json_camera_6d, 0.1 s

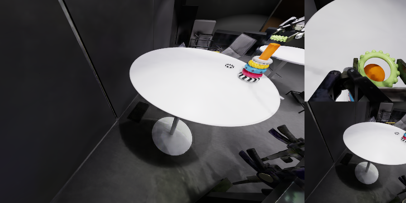R 599 -299 442, -82 46 34, -12 -72 68, 64. Camera 328, 1 -69 -73
{"arm": {"position": [0.599, -0.299, 0.442], "rotation": [-0.557, -0.519, -0.649, -0.120, -0.723, 0.680], "gripper": 0.064}}

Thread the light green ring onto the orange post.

{"arm": {"position": [0.598, -0.290, 0.448], "rotation": [-0.559, -0.517, -0.648, -0.118, -0.724, 0.679], "gripper": 0.045}}
